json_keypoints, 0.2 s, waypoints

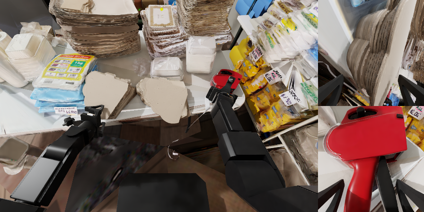R 641 -304 26, 67 -36 -65, -48 -88 -1, 85. L 496 279 79, 82 -21 -54, 52 -13 84, 89. Base. Camera 219 26 648, 50 0 -87, -1 -100 0
{"right": {"points": [560.8, -261.6, 104.0, 666.4, -258.3, 26.6, 616.2, -350.6, 25.4]}, "left": {"points": [398.5, 303.7, 143.7, 524.8, 271.4, 124.9, 468.1, 285.7, 33.3]}, "base": [0.0, 0.0, 0.000]}

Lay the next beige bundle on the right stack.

{"right": {"points": [560.7, -265.1, 104.4, 666.5, -261.7, 27.0, 615.7, -354.8, 26.2]}, "left": {"points": [398.2, 303.2, 142.6, 525.0, 270.8, 124.3, 467.2, 285.1, 31.4]}, "base": [-0.1, 0.1, 0.000]}
